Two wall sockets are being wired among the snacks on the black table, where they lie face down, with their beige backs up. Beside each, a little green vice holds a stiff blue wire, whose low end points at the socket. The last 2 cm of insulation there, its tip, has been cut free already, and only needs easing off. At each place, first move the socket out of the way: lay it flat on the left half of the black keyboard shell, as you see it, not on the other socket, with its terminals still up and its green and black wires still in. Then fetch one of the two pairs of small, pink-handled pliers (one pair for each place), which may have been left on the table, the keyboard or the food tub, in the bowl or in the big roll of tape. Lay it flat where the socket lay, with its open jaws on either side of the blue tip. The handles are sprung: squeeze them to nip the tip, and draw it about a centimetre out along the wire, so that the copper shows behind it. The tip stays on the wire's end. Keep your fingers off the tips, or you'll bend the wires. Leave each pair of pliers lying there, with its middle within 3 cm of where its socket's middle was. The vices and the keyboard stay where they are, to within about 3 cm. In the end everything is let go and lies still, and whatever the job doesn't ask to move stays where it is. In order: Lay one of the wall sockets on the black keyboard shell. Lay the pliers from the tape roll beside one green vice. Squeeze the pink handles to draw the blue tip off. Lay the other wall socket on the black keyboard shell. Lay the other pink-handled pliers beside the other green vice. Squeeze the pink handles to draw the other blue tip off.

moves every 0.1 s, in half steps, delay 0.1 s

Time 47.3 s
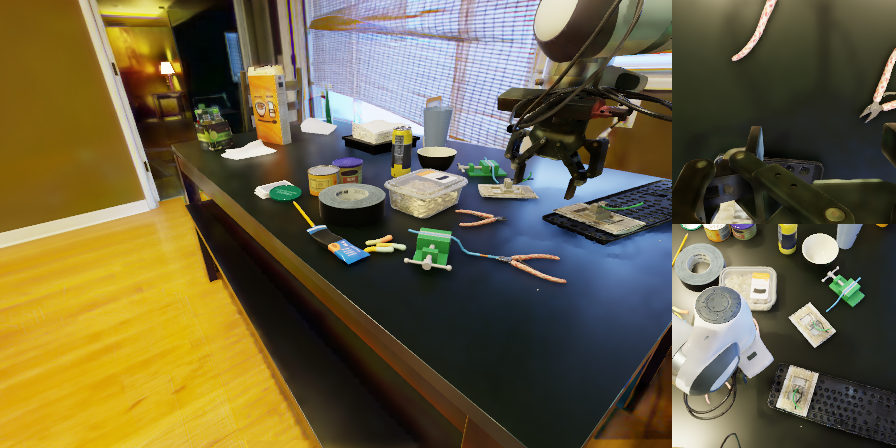C527 R592559391498600503439496579086e607403323

R513510560494398496479
R513510560494398496479
R513508560494398496481
R512508563495398498491
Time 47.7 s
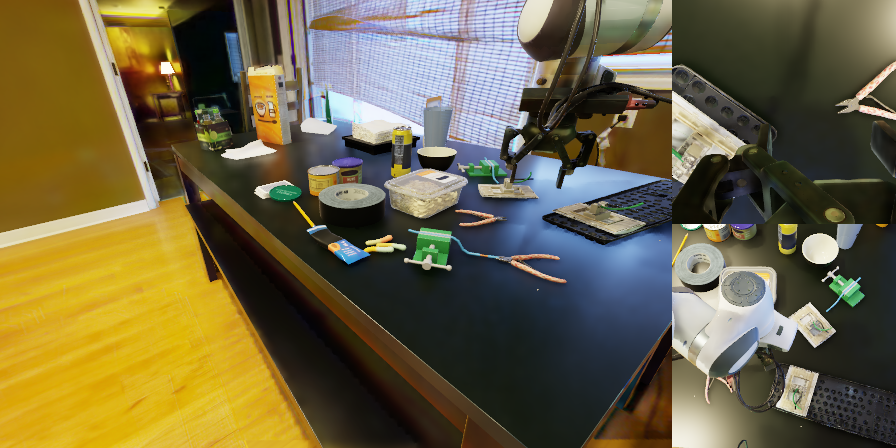C527 R594560401499600503407498537070e606406328

R512506563495396498500
R513506565495396498500
R514506566496396495500
R516504570496396495500
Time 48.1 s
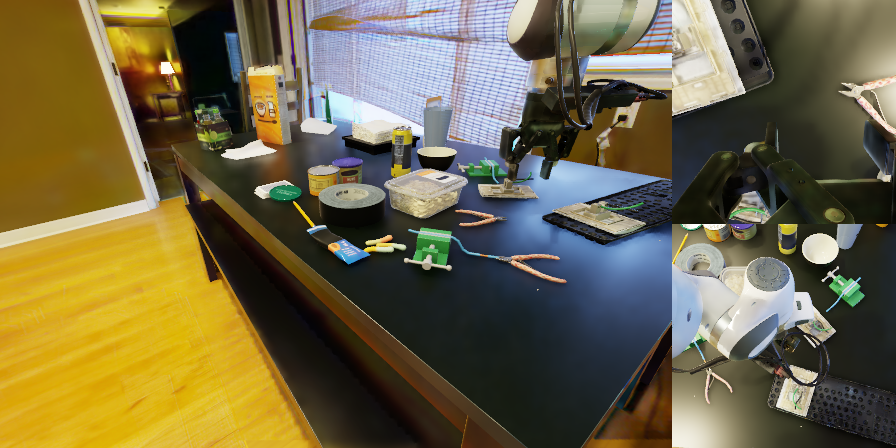C527 R597560412498600502401498485066e606409334

R517504574496396495500
R518504576496394495500
R522504583496394495500
R522506589496394495500
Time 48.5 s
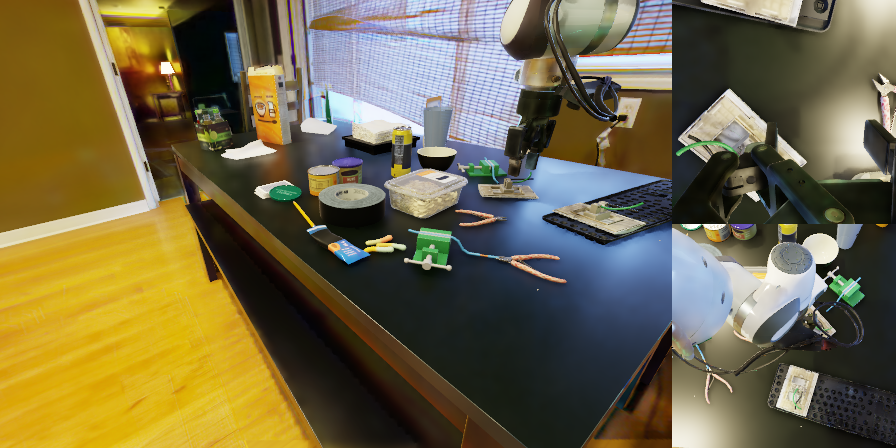C527 R600560423498600501422499437066e607412341

R523508600496398495500
R525510610497402495500
R522518598497430495500
R518528584496456495500
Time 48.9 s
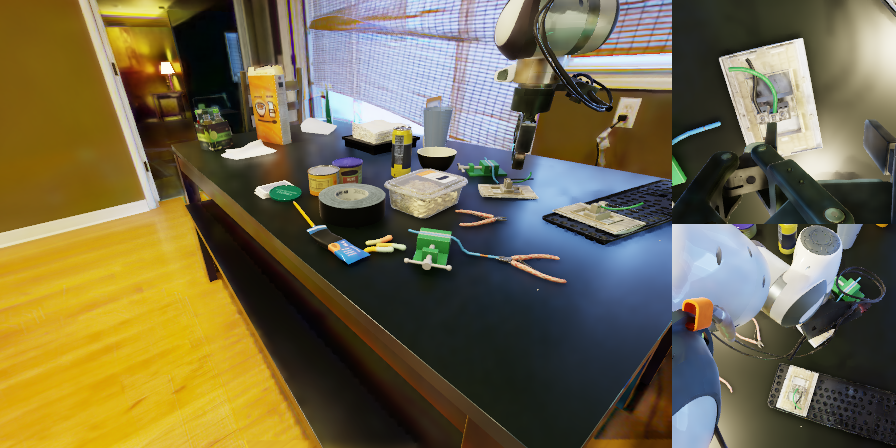C527 R604560438498600501463500407066e610417349

R509526551496476495500
R500518529496486495500
R496508511496492495500
R495498503496496495500
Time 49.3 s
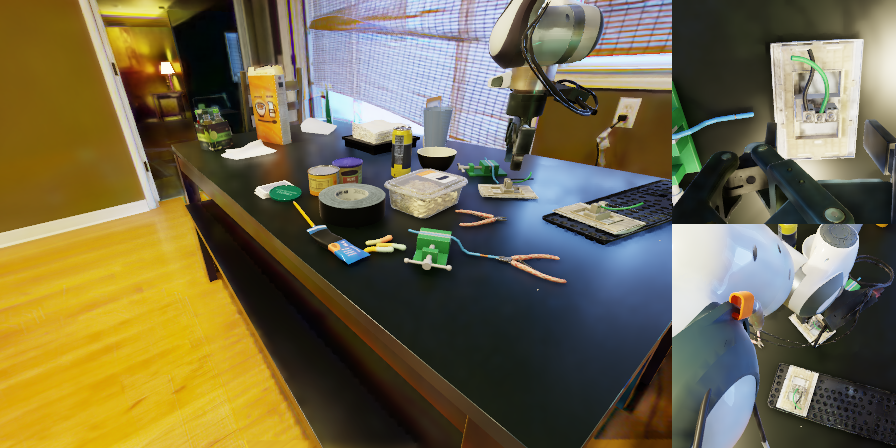C527 R606564446498600500475500403066e610423356

R496492497496496495500
R498492496497498495500
R498494496
R498496496
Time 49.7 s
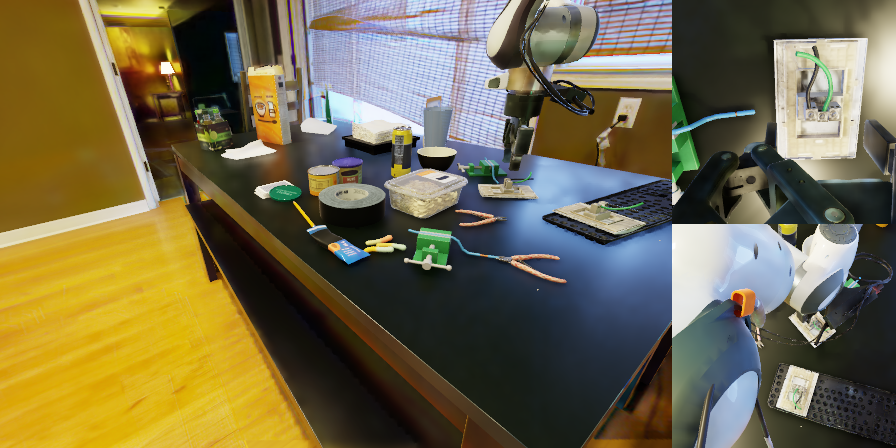C527 R605564447499600499478499403066e610424356

R498496496
R498496496
R498496496
R498496496
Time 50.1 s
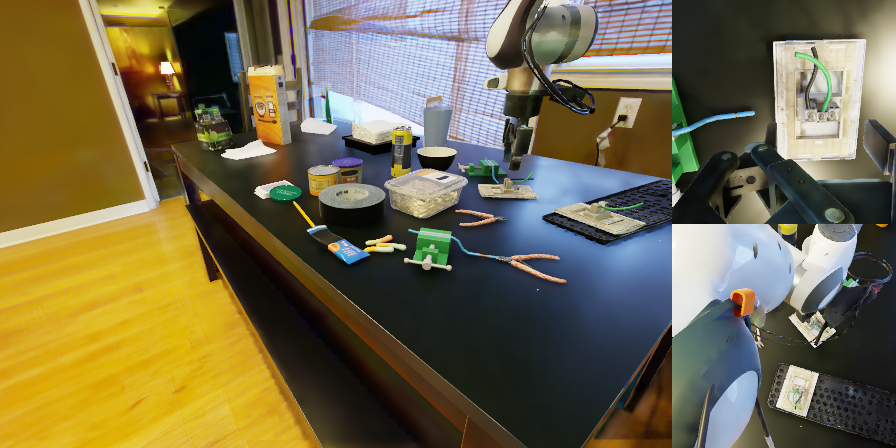C527 R605564446500600499477499403066e610424356

R498496496
R499496498
R501496497
R503496496
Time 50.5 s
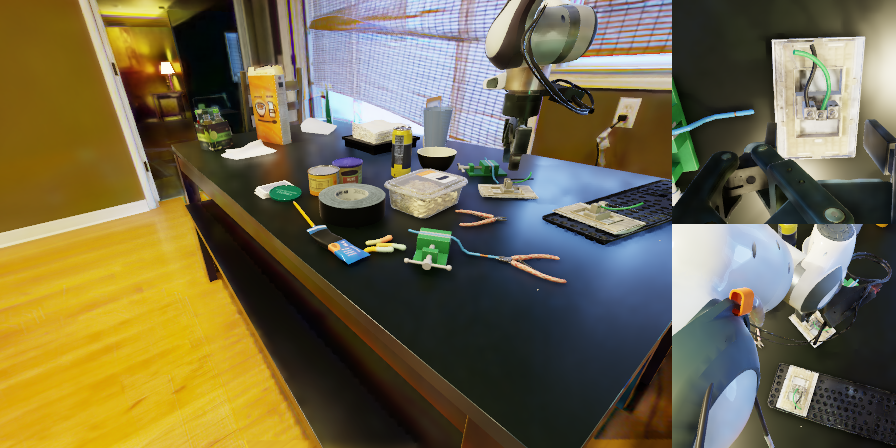C527 R605564446500600499476499403066e610424356

R503498496
R503498496
R503500496
R503500496
R503500496
R503500496
hold
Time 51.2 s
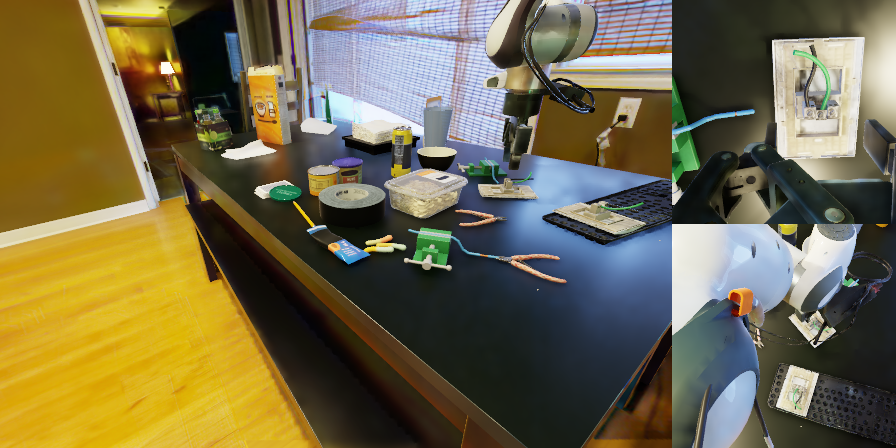C527 R605564446500600499476499403066e610424356

hold
hold
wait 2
R500524496501498502500
R500542491
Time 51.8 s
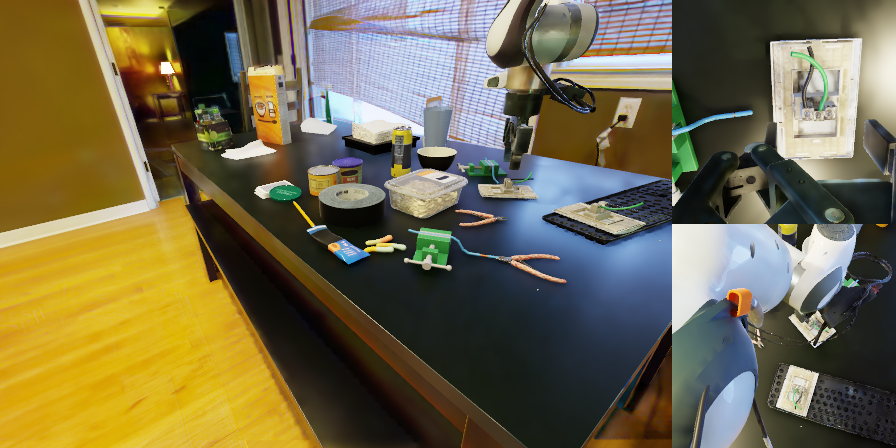C527 R605564446501600499476499403066e610424356

R500556491501496502500
R497550499
R494552507504496503500
R493548514504496503500
